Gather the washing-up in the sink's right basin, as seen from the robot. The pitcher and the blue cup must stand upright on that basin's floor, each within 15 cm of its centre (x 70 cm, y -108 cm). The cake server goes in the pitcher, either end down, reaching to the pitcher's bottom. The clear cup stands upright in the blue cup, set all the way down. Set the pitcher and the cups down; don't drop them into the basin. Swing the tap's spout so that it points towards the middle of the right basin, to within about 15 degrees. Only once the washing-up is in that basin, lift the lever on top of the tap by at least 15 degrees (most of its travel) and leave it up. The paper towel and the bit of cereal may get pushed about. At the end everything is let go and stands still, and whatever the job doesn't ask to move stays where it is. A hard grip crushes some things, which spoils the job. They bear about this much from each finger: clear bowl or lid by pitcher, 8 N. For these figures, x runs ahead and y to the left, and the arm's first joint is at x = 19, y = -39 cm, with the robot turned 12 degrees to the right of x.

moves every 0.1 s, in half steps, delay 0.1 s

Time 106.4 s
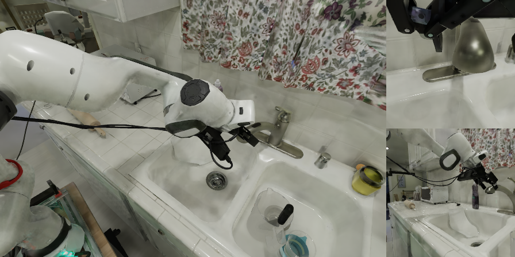C545 R547630373554576536444501583088e410545315

R516508508505508497500
R513502505504506499500
R513500505504506499500
R513498505
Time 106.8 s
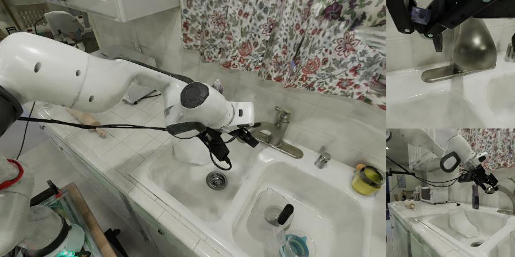C545 R548631374555575536445501584088e411545316

R513498505
R511498505
R511500505
R508500502
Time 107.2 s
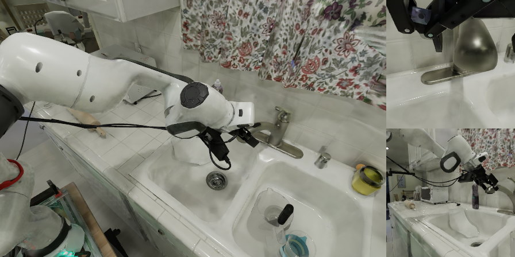C545 R548631374556575536447500585088e411546316

R506500500
R505500497
hold
hold
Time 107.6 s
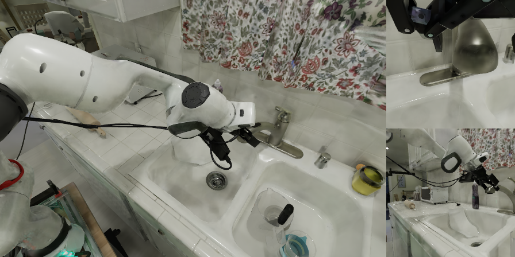C545 R550631374557575535447500585088e412546316

hold
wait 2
R516500477497494497500
R535500453495488497500
R550500432491484496500
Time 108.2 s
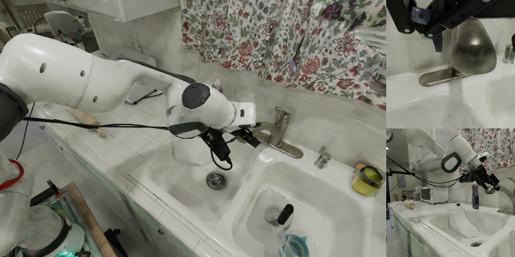C545 R550631373557574536447500585088e413546316

R564502426491482496500
R572502430491480496500
R579504434491478496500
R587504442493478494500
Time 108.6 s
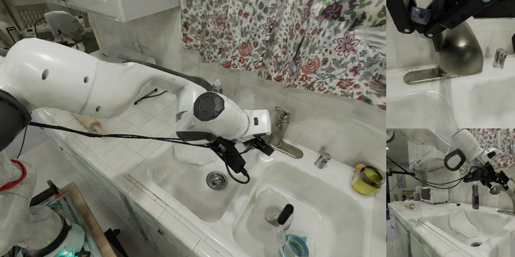C545 R558630363557574536441505581088e417548314

R594506448493478494500
R597506453493478494500
R603506462493478494500
R605506467494478492500
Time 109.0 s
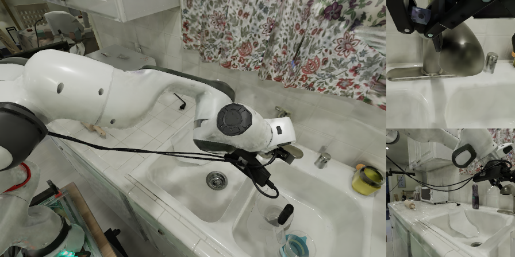C545 R570630355555574538435510575088e425552312

R604504473496480493500
R584504480497484495500
R575502488497486495500
R566498492497486495500
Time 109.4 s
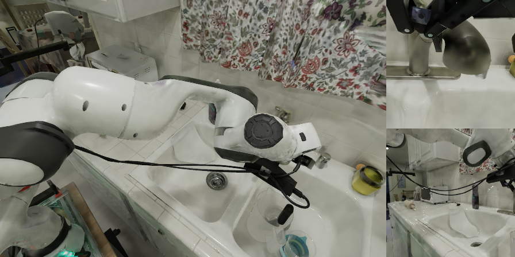C545 R582631352554573541430513570088e434559311

R561496495497486495500
R555494494497488495500
R550492492497490497500
R543492492497492497500
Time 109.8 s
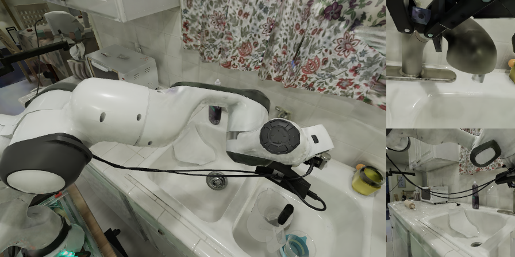C545 R588632352554573543427515567088e439564311

R539492491497492497500
R535492492497492497500
R533492492497492497500
R531490491497492497500
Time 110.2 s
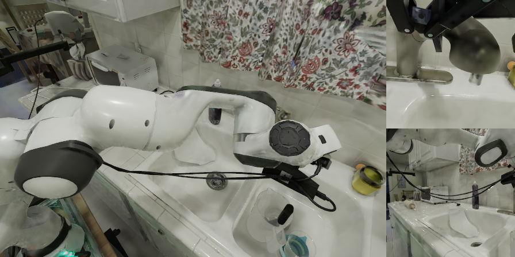C545 R592632352554572544425516565088e442568311

R525490490497494497500
R519490490
R515490489
R511490490
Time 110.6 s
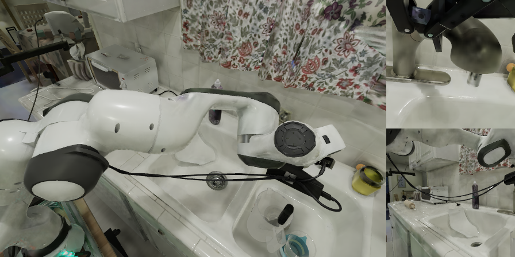C545 R594632352554572544425517564088e444570311

R509490490
R509490490
R509490490
R507490489
